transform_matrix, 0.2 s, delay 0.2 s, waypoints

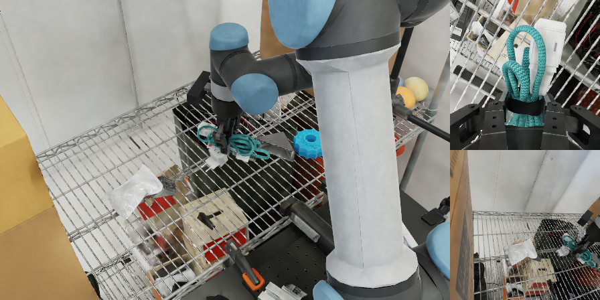R 563 -51 82, 0 0 -100, 48 -88 0, 32. Camera -61 483 897, 53 -45 -72, -65 -76 0
matrix: 0.877 0.480 0.003 0.563 0.480 -0.877 0.000 -0.051 0.002 0.001 -1.000 0.082; gripper: 0.032

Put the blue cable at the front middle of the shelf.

matrix: 0.879 0.477 0.001 0.485 0.477 -0.879 0.003 0.024 0.002 -0.002 -1.000 0.081; gripper: 0.000
